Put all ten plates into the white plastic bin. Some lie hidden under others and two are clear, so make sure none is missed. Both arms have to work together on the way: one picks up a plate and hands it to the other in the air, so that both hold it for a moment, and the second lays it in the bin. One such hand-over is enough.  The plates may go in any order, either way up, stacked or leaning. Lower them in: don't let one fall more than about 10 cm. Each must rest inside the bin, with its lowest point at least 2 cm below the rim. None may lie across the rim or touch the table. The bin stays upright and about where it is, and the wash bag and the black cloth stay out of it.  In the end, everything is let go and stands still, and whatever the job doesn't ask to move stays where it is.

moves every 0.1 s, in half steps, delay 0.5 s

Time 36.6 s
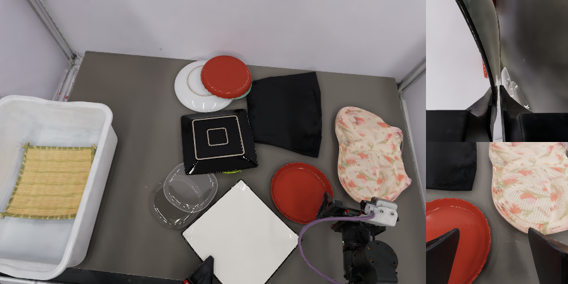C565 R583675291523519595597500477090 L498675254571528565479596481008

L451394592501482506493
L430410598499480514493
L417436593497484524493
L417464577495488531493
L424478560493492531493
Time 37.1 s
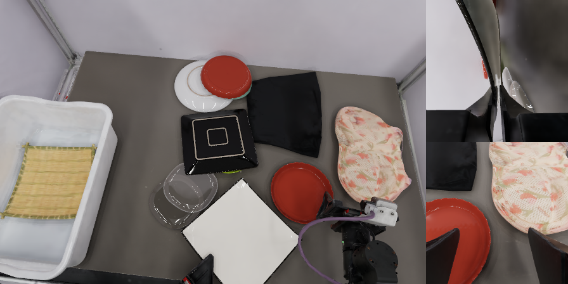C565 R583675291523519595597500477090 L497671257571530564478596480008

L436482545493496527493
L461486528492502521493
L461474528493500513493
L455462533495498509493
L444450538494494505493
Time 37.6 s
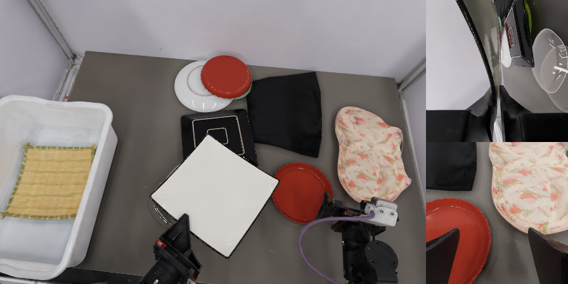C565 R583675291523519595597500477090 L481651278556530577484595474008

L453452533498494502493
L453450529498494502493
L452452525496496502493
L443450528494494503493
L452452525496494500493
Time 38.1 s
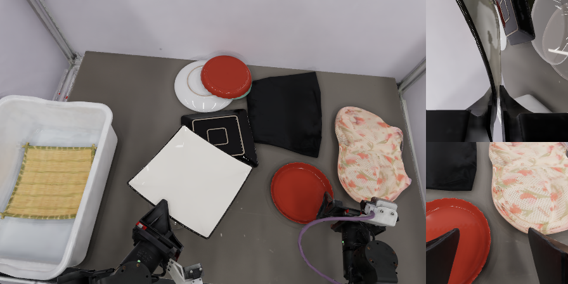C565 R583675291523519595597500477090 L471649283549540577475592468008

L450448523498494500493
L450448519496496500493
L442446520496494498493
L452448517
L451446513500494498493
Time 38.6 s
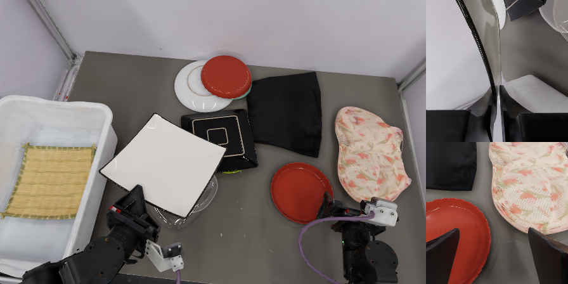C565 R583675291523519595597500477090 L458643289539545580477589462008

L451448511498496498493
L441444514496494496493
L451448513500494496493
L451452511498494496493
L452458507496496496493
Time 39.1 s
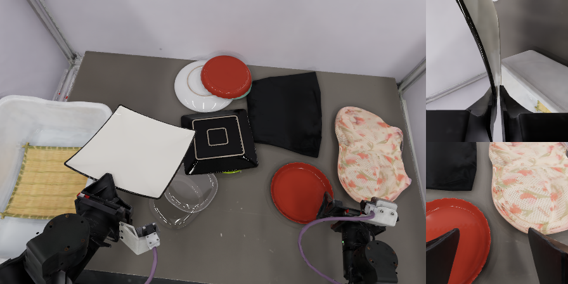C565 R583675291523519595597500477090 L444637294528549582480587455008

L443458510493494495493
L451462511498494496493
L453466511496494496493
L453470511494496497493
L443470512491496493493
